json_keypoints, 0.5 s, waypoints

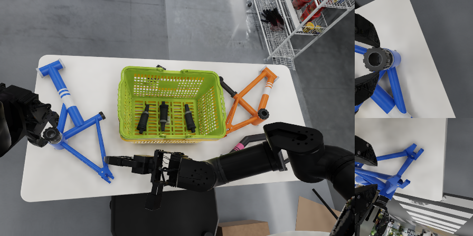R 293 276 87, 26 81 -53, -13 57 81, 37. L 378 466 111, -4 -2 -100, 93 -36 -3, 49. Camera 150 212 894, 33 -21 -92, -7 -98 20
{"right": {"points": [262.0, 179.1, 150.9, 297.3, 259.4, 64.2, 289.6, 292.4, 110.6]}, "left": {"points": [382.3, 468.0, 230.8, 410.4, 453.5, 109.9, 345.5, 478.2, 111.9]}}

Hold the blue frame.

{"right": {"points": [262.5, 194.0, 138.9, 297.8, 274.4, 52.3, 290.6, 307.0, 98.2]}, "left": {"points": [381.0, 466.4, 208.2, 401.8, 454.7, 87.5, 351.2, 474.4, 89.1]}}
